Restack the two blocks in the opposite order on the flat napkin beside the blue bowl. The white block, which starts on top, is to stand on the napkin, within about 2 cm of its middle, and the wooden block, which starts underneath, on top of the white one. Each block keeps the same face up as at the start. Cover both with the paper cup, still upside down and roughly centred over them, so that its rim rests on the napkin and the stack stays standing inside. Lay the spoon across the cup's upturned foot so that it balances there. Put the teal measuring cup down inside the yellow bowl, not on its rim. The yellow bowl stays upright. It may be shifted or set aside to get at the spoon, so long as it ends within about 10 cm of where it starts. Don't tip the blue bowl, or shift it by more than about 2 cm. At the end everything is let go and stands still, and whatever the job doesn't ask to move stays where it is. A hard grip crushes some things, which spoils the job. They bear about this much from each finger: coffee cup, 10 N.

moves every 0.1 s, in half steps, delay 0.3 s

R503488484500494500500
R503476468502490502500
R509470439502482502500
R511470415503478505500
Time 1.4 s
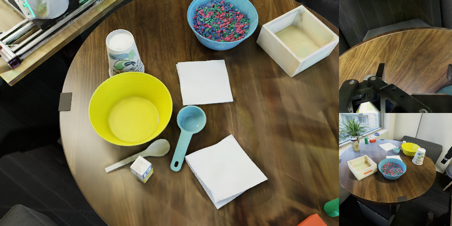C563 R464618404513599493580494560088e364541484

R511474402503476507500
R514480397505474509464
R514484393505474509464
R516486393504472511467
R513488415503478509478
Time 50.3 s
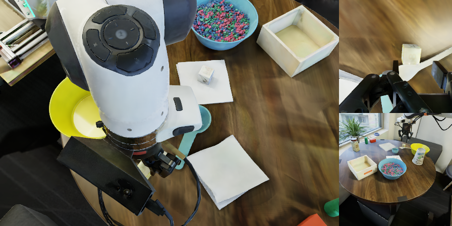C563 R488640291497600497417499556052e430570397

R498520498493506503500
R498514500495506503500
R498508502496506501500
R498502502498506502500
R498500502498506500500
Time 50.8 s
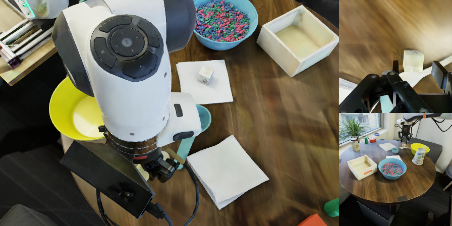C563 R487643290495600495417499556052e430570397

R498500502498506500500
R500500502498506500500
R500500502498506500500
R501498504
R499496506
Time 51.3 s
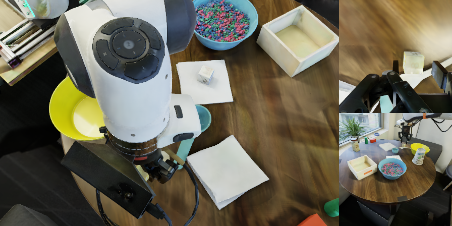C563 R487644289495600494418499557052e431570398

R499496506
R497494504
R497496504
hold
hold
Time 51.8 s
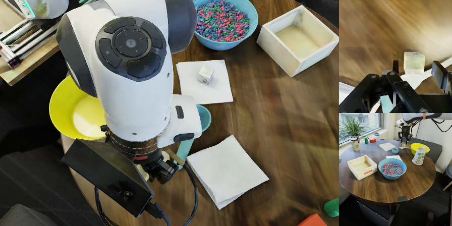C563 R487644290495600494419500559052e431570398

hold
hold
hold
hold
hold
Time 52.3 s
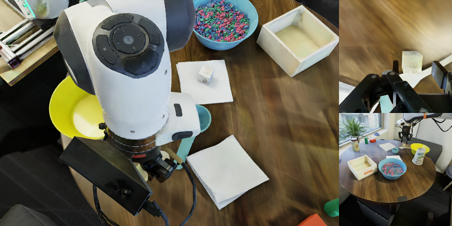C563 R487644290495600494419500559052e431569399

R502514500
R502526500500496500500
R502534502
R502536502
R502526500
R500516498
R502508498
R503506496
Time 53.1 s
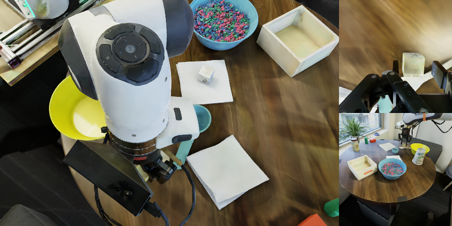C563 R487648290495600494419500559052e431569399

R503504496500496500460
R503506496500496500460
R503506496500496500460
R503506496500498500462
R502506498500498500471
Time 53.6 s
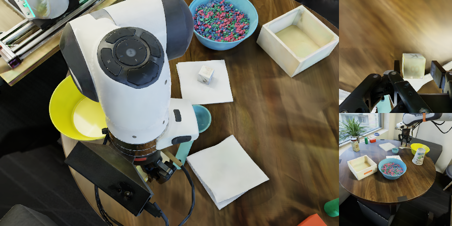C563 R486649291495600494419500558043e431569399

R502506498500498500471
R502486498500498500471
R502466498
R518440523500498500490
R530416550500496500490
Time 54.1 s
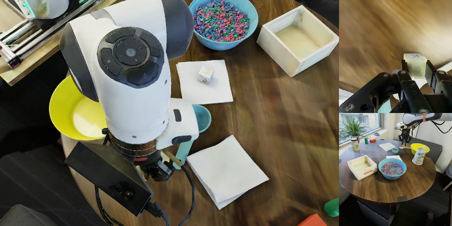C563 R487649291495600494419500558029e431568399

R540418576502494502490
R541428592503496505490
R536444599503498505490
R515466578505502505490
R511474577505502505490
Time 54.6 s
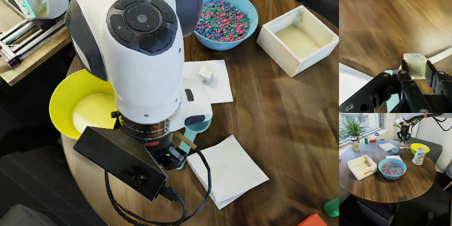C563 R493640295497600492416502555029e431565402

R513476577503502505490
R520474587503500505490
R514476571
R518472574
R519470576499502504490
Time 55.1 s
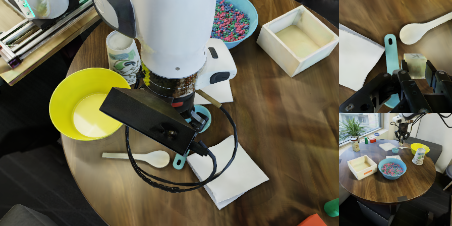C563 R501635308497600493414501551029e432558409

R524470583
R515474566
R517474566500502502490
R521474569
R525474577500500502490
